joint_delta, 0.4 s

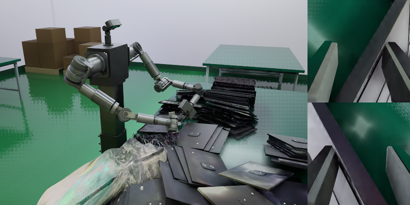R joints 146 -100 -127 -24 80 76 -17, 454 98 41, -22 77 -60, 36 -51 -78, 28. L joints -124 -86 110 -54 -67 99 24, 470 211 45, -37 -71 -60, -47 -41 78, 26. Camera 944 -1677 905, -32 88 -34, 94 34 0

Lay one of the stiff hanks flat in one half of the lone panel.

R479530508431494497592528 L502511483489493500434530
